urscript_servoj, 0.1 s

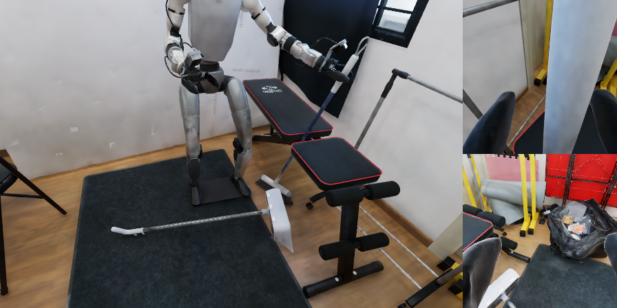R joints -4 -10 4 3 11 6 23, 336 -114 807, 87 44 -23, 45 -89 0, 84. L joints -26 47 6 45 -41 2 15, 353 449 815, 72 64 -27, 66 -75 -2, 66. Camera 1138 -258 1160, -75 23 -62, 27 96 3
servoj([-0.0738, -0.1664, 0.0620, 0.0525, 0.1854, 0.0981, 0.3938]) # right
rq_move(0) # right
servoj([-0.4481, 0.8244, 0.1024, 0.7805, -0.7195, 0.0436, 0.2569]) # left
rq_move(56) # left

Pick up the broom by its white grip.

servoj([-0.5026, 0.8172, 0.0812, 0.8631, -0.6903, 0.0169, 0.2248]) # left
rq_move(178) # left
